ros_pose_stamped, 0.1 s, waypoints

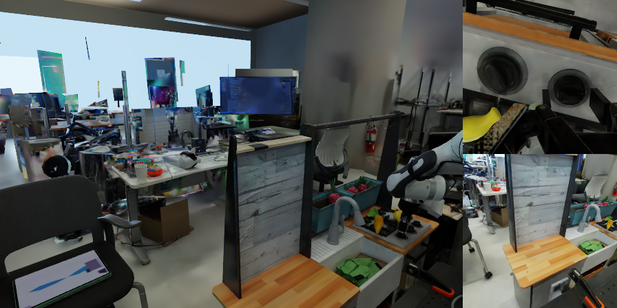R 554 -550 38, 12 -10 -99, -29 95 -13, 44. Camera 115 603 636, 81 -53 -25, -54 -84 0
pose: {position: {x: 0.5538, y: -0.5504, z: 0.0383}, orientation: {x: -0.148, y: 0.986, z: -0.058, w: 0.050}}
gripper: {position: 0.0442}

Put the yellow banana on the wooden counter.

pose: {position: {x: 0.5526, y: -0.5501, z: 0.0406}, orientation: {x: -0.146, y: 0.987, z: -0.057, w: 0.048}}
gripper: {position: 0.0440}
